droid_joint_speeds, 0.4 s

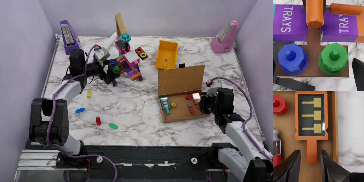R joints 1 51 19 -6 -6 -5, 265 -281 61, 77 13 -62, 16 -99 0, 21. L joints -3 87 50 15 51 16, 392 161 169, 53 -81 -26, -83 -56 2, 83. Camera -175 60 936, 50 -1 -87, 0 -100 1

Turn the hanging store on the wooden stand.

[0.00, 0.00, 0.00, 0.00, 0.00, 0.00, 0.76, 0.00, 0.00, 0.00, 0.01, 0.00, 0.00, 0.00]
